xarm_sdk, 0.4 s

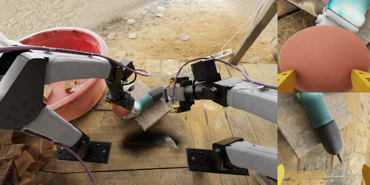R 242 -103 269, 37 51 -78, 84 17 51, 91. L 201 130 222, -6 -5 -100, -34 -94 7, 65. Camera -79 8 751, 56 7 -82, 8 -100 -4
right.set_servo_cartesian([241.6, -102.8, 268.7, 146.5, -21.6, 115.2])
right.set_gripper_position(836)
left.set_servo_cartesian([200.9, 130.1, 221.8, 176.3, 2.2, -20.3])
left.set_gripper_position(591)

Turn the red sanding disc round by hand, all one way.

right.set_gripper_position(848)
left.set_servo_cartesian([202.0, 126.9, 216.7, 177.1, -2.1, -76.3])
left.set_gripper_position(593)
